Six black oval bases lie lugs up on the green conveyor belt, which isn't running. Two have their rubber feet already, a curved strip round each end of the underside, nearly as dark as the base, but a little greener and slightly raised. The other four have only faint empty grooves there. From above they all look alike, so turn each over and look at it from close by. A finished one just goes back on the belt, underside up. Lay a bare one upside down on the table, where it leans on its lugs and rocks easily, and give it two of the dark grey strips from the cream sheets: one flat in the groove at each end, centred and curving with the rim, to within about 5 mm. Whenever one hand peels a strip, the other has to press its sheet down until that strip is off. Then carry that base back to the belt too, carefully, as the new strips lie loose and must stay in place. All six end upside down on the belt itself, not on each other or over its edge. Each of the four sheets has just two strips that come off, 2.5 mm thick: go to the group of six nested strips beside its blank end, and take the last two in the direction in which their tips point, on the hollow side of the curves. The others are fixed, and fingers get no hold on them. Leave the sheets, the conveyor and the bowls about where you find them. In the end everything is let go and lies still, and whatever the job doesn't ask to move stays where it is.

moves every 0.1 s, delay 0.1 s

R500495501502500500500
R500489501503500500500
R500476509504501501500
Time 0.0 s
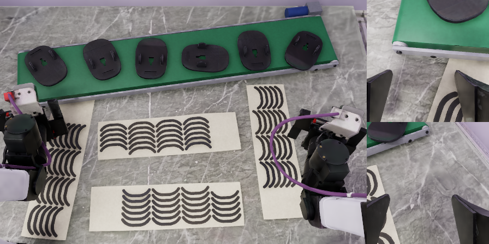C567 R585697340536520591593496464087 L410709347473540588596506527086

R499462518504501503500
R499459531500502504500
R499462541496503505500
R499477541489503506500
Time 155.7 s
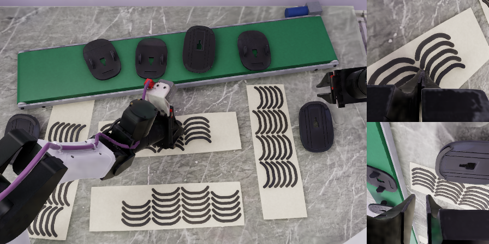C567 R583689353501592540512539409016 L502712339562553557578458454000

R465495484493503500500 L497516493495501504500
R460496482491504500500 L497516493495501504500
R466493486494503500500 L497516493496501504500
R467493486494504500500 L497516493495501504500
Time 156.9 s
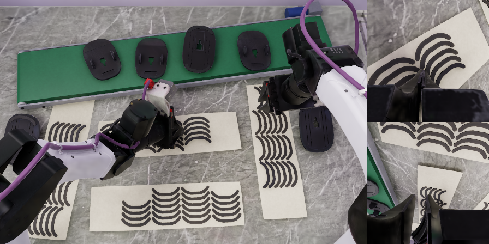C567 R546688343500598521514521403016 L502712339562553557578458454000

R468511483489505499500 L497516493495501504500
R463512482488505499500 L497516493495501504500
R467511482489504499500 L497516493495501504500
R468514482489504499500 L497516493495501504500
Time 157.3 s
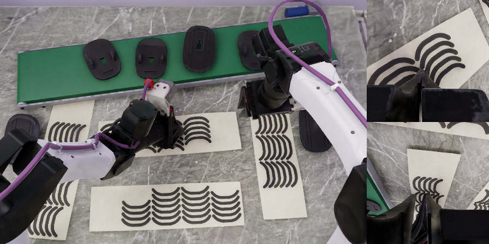C567 R535691340500599514514514402016 L502712339562553557578458454000

R468516482489505499500 L497516493495501504500
R464517482489504500500 L497516493496501504500
R461523482490504500500 L497516493495501504500
R464526483490504501500 L497516493495501504500
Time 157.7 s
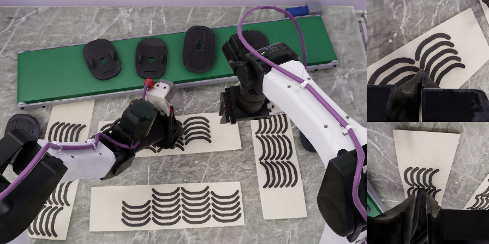C567 R525695337501600507513507401016 L502712339562553557578458454000

R475521487492504500500 L497516493495501504500
R479521492495504501500 L497516493495501504500
R482520497498504502500 L497516493495501504500
R485517498499503502500 L497516493495501504500
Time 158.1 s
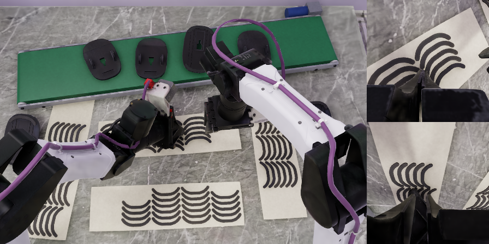C567 R517701334502600502512502401016 L502712339562553557578458454000

R488522496498503502500 L497516493496501504500
R492525493496503501500 L497516493495501504500
R495525491495502500500 L497516493495501504500
R496523490495502500500 L497516493495501504500
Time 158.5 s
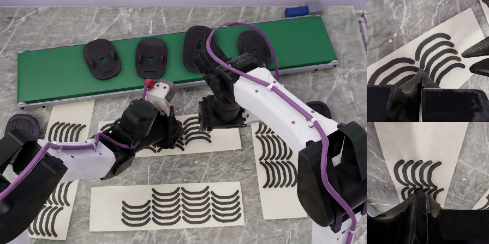C567 R515704336500600505511505401016 L502712339562553557578458454000

R497521490496501500500 L497516493495501504500
R497521489496502500500 L497516493495501504500
R497518489495501500500 L497516493495501504500
R497518489495501500500 L497516493495501504500
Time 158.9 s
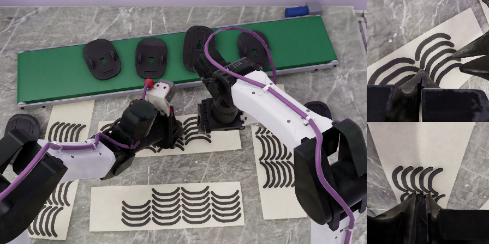C567 R514708337499600505511505401016 L502712339562553557578458454000

R498519489495501499500 L497516493495501504500
R499517488495501499500 L497516493495501504500
R499516488495501499500 L497516493495501504500
R499515488495501499500 L497516493495501504500
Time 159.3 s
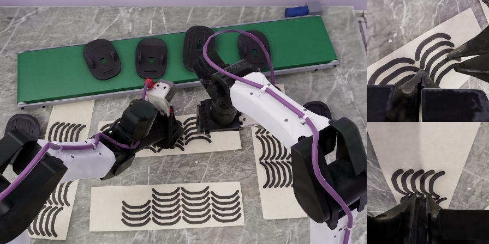C567 R514710337499600505511506401016 L502712339562553557578458454000

R500514488495501499500 L497516493495501504500
R500514487494501499500 L497516493496501504500
R500514486494501499500 L497516493496501504500
R500513486494501499500 L497516493495501504500
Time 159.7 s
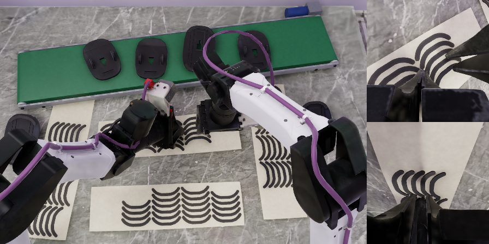C567 R514710337499600506511506401016 L502712339562553557578458454000

R500513487494501499500 L497516493495501504500
R500510488495501499500 L497516493495501504500
R500506492497501499500 L497516493495501504500
R500502495 L497516493495501504500
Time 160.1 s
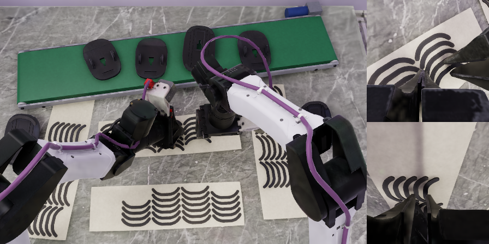C567 R514713335499600502510502401016 L502712339562553557578458454000

L497516493495501504500
L497516493495501504500
L497516493495501504500
L497516493495501504500
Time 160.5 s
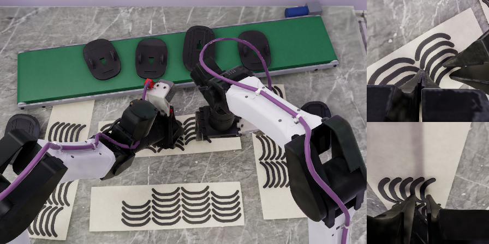C567 R513714334500600501510501400016 L502712339562553557578458454000

L497516493495501504500
L497516493495501504500
L497516493496501504500
R502499499 L497516493496501504500
R503499499 L497516493495501504500
R504501499499500498500 L497516493495501504500
R504502499 L497516493495501504500
R504504500499500498500 L497516493495501504500
R503506500499500498500 L497516493495501504500
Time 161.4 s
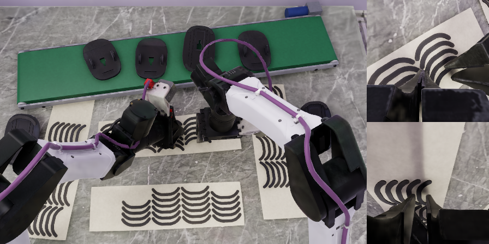C567 R514714333500600500510500400016 L502712339562553557578458454000

R503507500 L497516493495501504500
R503508500 L497516493495501504500
R503507501 L497516493495501504500
R503506501 L497516493495501504500
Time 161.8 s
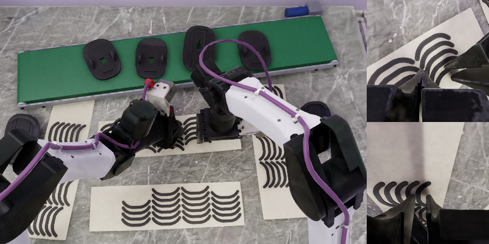C567 R514715332501600499510499400016 L502712339562553557578458454000

R502505502 L497516493495501504500
R502505502 L497516493495501504500
R502505502 L497516493495501504500
R502504502 L497516493495501504500
R502502502 L497516493496501504500
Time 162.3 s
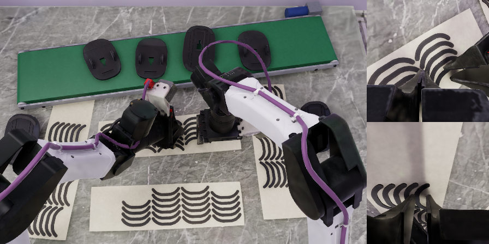C567 R514716332501600498510498400016 L502712339562553557578457454000

R502502502 L497516493496501504500
R502502502 L497516493495501504500
R502502502 L497516493495501504500
R501502502 L497516493495501504500
R501502502 L497516493495501504500
R501502502 L497516493496501504500
R501502502 L497516493495501504500
R501501502 L497516493495501504500
R501501502 L497516493495501504500
R501501502 L497516493496501504500
R501501502 L497516493495501504500
R500499502 L497516493495501504500
R500497502 L497516493495501504500
R499491503502500501500 L497516493495501504500
R499485504503500502500 L497516493496501504500
R498480504504500503500 L497516493496501504500
R497476504505500503500 L497516493495501504500
R496475504505499504500 L497516493495501504500
R496475504505499504500 L497516493495501504500
R496477504504500504500 L497516493496501504500
R495480503504499504500 L497516493496501504500
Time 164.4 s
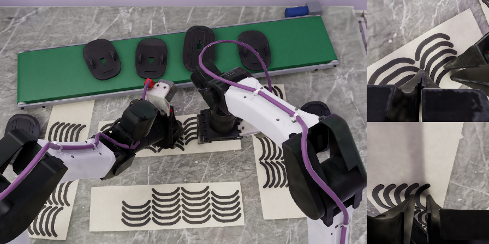C567 R515716332502600499510499400016 L502712339562553557578457454000

R495483503503500504500 L497516493495501505500
R495486503502500504500 L497516493495501504500
R495488503502500503500 L497516493495501504500
R494489503502499503500 L497516493496501504500
R494490502502499503500 L497516493496501504500
R495490503501500504500 L497516493495501504500
R495490503501500504500 L496516493495501505500
R495490503501500504500 L497516493495501504500
R494490502501499504500 L497516493495501504500
R494490502501499504500 L497516493495501504500
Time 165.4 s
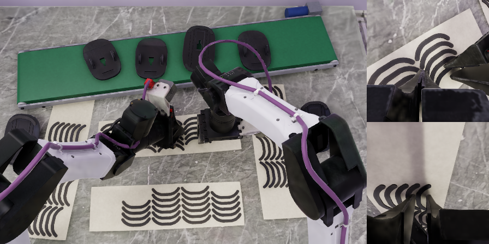C567 R515716333503600499510499400016 L502712339562553557578457454000

R494490502501499504500 L496516493496501504500
R494490502501500503500 L497516493496501504500
R494490502501500503500 L497516493496501504500
R494490502501500503500 L497516493495501505500
R495491501501500503500 L496516492495501504500
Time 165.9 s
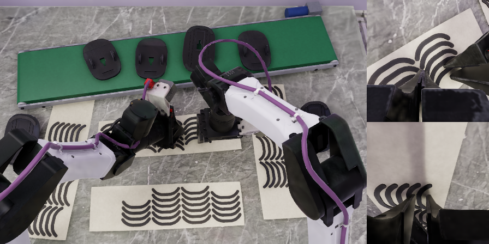C567 R514715333502600500510500401016 L502712339562553557578457454000

R497493500 L496516493495501504500
R499495499 L496516493496501504500
R500495499 L497516492496501504500
R500496500 L497516492496501504500
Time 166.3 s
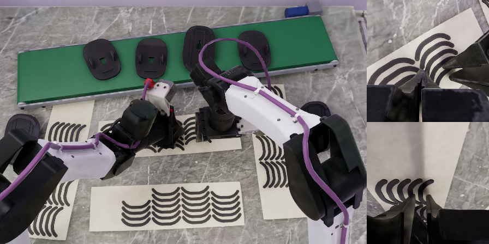C567 R513714333500600500510500401016 L502712339562553557578457454000

L496516493495501504500
R501501499 L496516493495501504500
R501502498 L496516493495501504500
R501502499 L497516492496501504500
R502502499 L496516492495501504500
R502502499 L496516492495501505500
R501502498 L496516493495501505500
R501502498 L496516493495501504500
R501502498 L497516493496501504500
R502502499 L496516492495501504500
R502502499 L496516493495501504500
R502503499 L496516493496501504500
R503503499499500498500 L497516493496501504500
R504506498499501497500 L496516493495501504500
R506508498499501496500 L496516493495501504500
R506511498498501496500 L496516493496501504500
R507513497497501495500 L496516492495501505500
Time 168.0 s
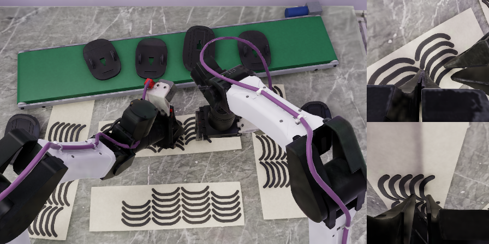C567 R513713334499600501510501401016 L502712339562553557578457454000

R506514497497501496500 L496516492495501505500
R506515496497501496500 L497516493496501504500
R506515497497501496500 L496516493496501504500
R506515497497501496500 L496516493496501504500
R506515497497501496500 L496516493495501504500
R505515497497501496500 L496516492495501505500
R505515497497500496500 L496516492495501505500
R505513497497500496500 L496516492495501505500
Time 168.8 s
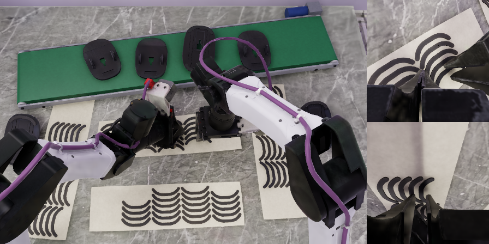C567 R514714333501600500510500401016 L502712339562553557578457454000

R504507498 L496516493495501504500
R503503499 L496516492495501505500
R503503499 L496516492495501505500
R503503499 L496516492495501504500
R502503499499500498495 L496516493495501504500
R502503499500500498495 L496516492495501505500
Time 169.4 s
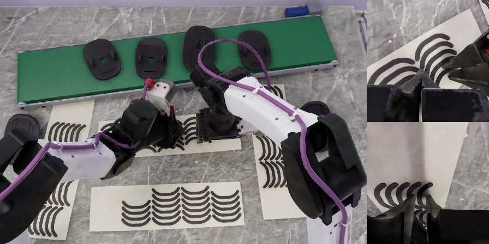C567 R514716333502600499510499401016 L502712339562553557578457454000

R502503498499500498494 L496516492495501505500
R503503498 L496516493496501504500
R504503498499501499488 L496516492495501505500
R503503498499501499489 L496516492495501505500
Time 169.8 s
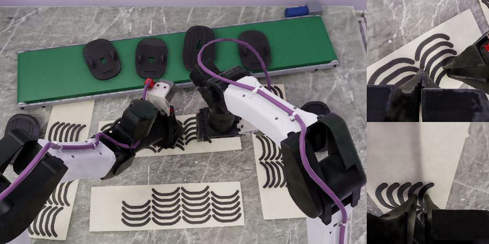C567 R514716333502600499510499400009 L502712339562553557578457454000

R502504498500500499495 L496516492495501505500
R501504498 L496516492495501505500
R502503499 L496516492495501505500
R502503499 L496516492495501505500
R502503499 L496516492495501505500
R502504499 L496516492495501505500
R502503499 L496516492495501505500
R502503499 L496516492495501505500
R502504499 L496516492495501505500
R503504499 L496516492495501505500
R503503499 L496516492495501505500
R503503499 L496516492495501505500
R502502499 L496516492495501505500
R501500500501500500496 L496516492495501505500
R501495501502500501496 L496516492495501505500
R500490502503500502496 L496516492495501505500
R499483503505500503496 L496516492495501505500
R497477504507500504496 L496516492495501505500
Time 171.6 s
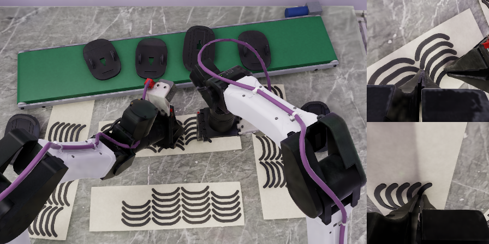C567 R514716333502600499510499400005 L502712339562553557578457454000

R497468506508499505496 L496516492495501505500
R496459507510498505496 L496516492495501505500
R495451508510493505496 L496516492495501505500
R494445507511487505496 L495516492495501505500
